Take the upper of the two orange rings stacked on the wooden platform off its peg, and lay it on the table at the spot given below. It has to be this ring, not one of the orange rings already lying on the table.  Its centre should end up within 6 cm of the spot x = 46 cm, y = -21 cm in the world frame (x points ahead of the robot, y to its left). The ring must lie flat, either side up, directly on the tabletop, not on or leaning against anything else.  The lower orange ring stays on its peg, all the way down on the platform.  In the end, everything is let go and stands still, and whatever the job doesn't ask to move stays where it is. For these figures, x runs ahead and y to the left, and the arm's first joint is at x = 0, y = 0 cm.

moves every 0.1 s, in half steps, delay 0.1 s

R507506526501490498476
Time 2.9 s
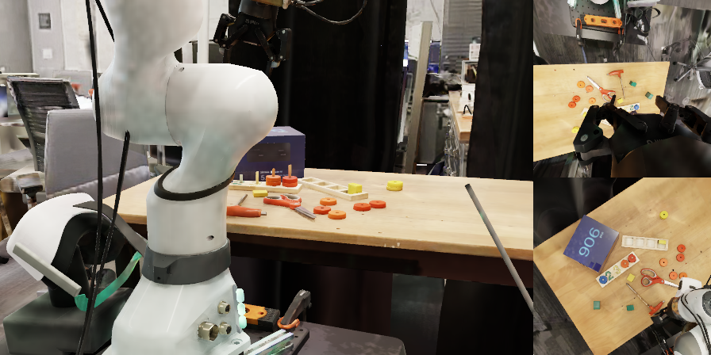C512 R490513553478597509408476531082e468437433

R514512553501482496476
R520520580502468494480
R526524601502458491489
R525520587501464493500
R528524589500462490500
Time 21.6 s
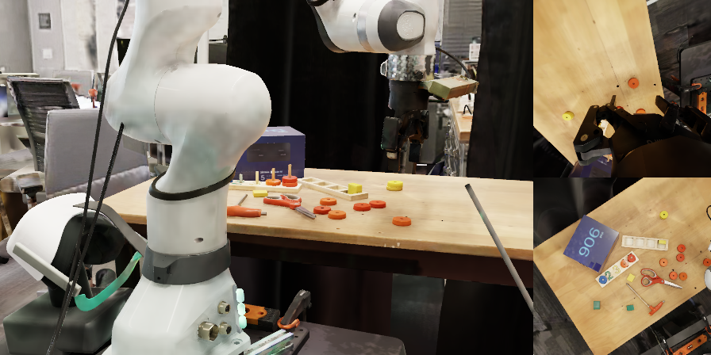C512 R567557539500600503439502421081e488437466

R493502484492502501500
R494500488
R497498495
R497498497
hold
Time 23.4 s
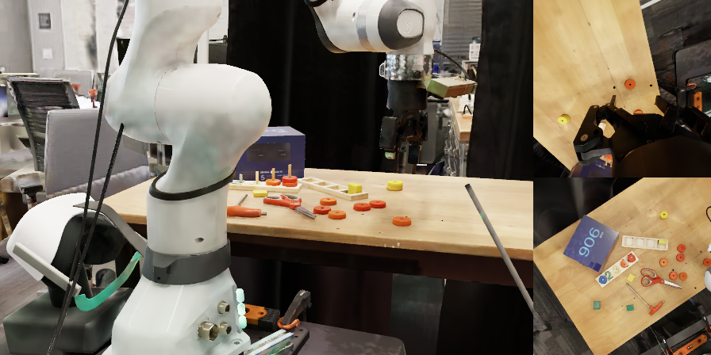C512 R566557537500600499438499421081e488437466

hold
hold
hold
hold
hold
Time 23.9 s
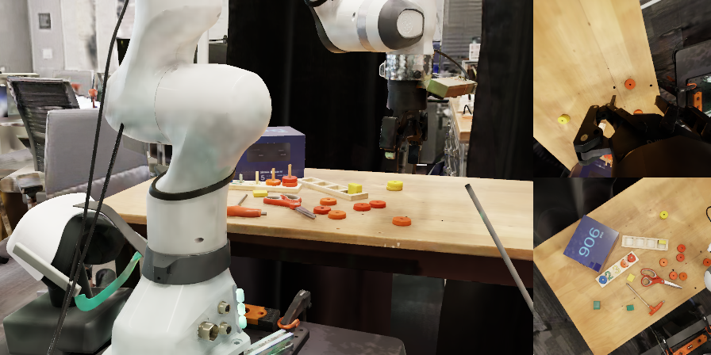C512 R566557537500600499438499421081e488437466

done
